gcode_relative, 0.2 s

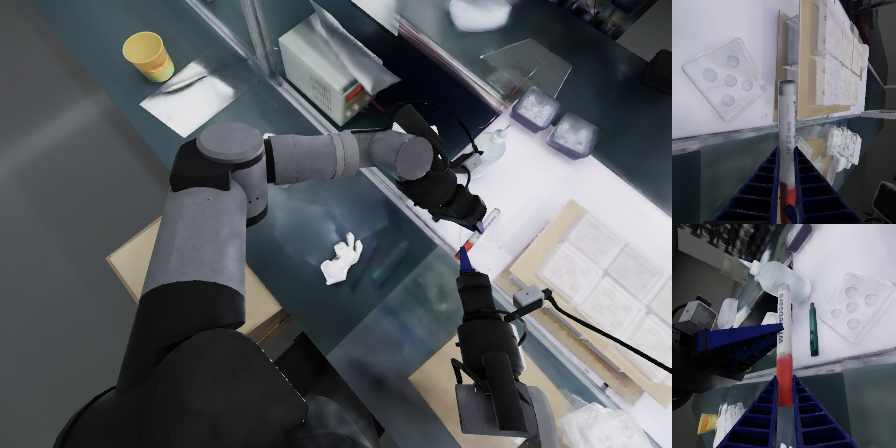R 412 102 142, 72 59 -37, 5 -58 -82, 16. L 470 117 145, 37 -72 -59, 5 -62 79, 16. Camera 139 201 751, 18 21 -96, 74 -67 0

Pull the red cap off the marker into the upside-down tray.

T1 G91 G1 X-13.5 Y-1.6 Z-0.3 A0.0 B0.0 C0.0 S0.0
T2 G91 G1 X0.6 Y0.0 Z0.3 A0.1 B-0.1 C0.1 S0.0
